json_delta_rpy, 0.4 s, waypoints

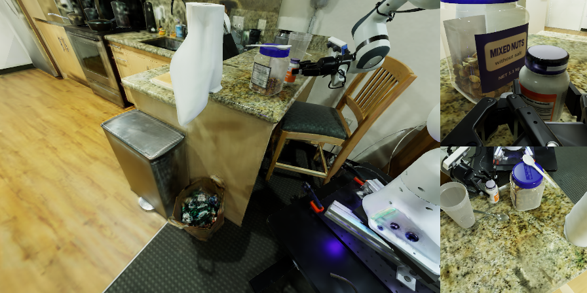R 592 -87 72, 51 83 -20, 85 -53 -1, 50. Camera 20 599 325, 64 -38 -67, -46 -88 6

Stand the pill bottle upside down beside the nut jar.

{"arm": {"position": {"x": 1.8, "y": -0.9, "z": -14.0}, "rotation": {"roll": 0.4, "pitch": -0.7, "yaw": 0.3}, "grip": 0.18}}
